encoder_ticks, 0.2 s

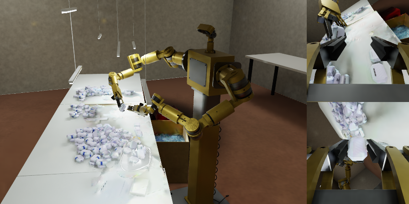R joints -41 34 35 -64 137 67 29, 517 -209 128, 5 91 -42, -51 -34 -79, 42. L joints 31 82 -37 -67 -90 49 74, 450 -103 131, -4 -92 -39, -87 23 -45, 57. Camera 939 1613 851, -32 -88 -34, -94 34 0
1583,2431,2450,1323,3603,2814,2378,42,2401,2976,1632,1284,1026,2606,2890,57

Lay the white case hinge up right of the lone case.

1527,2432,2468,1326,3686,2828,2375,0,2464,2997,1571,1301,977,2560,3041,58
